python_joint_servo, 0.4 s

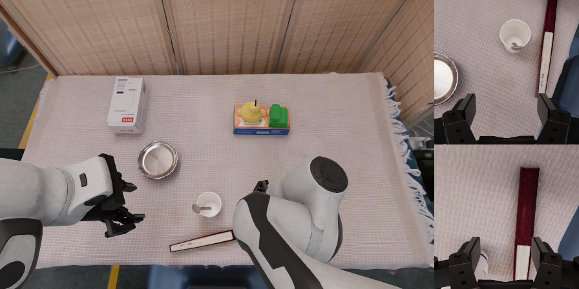R joints 26 -12 -18 -158 17 144 20, 370 -161 134, -6 23 -97, -94 -33 -2, 50. L joints -23 -47 12 -163 -10 130 9, 337 133 300, 17 -33 -93, -89 -46 0, 60. Camera 238 -72 873, 41 6 -91, 9 -100 -2
right.servo_j([0.446, -0.214, -0.316, -2.757, 0.295, 2.509, 0.349])
right.gripper.move(0.050)
left.servo_j([-0.399, -0.829, 0.214, -2.840, -0.171, 2.270, 0.161])
left.gripper.move(0.060)

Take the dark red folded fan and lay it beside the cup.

right.servo_j([0.400, -0.222, -0.328, -2.680, 0.228, 2.405, 0.384])
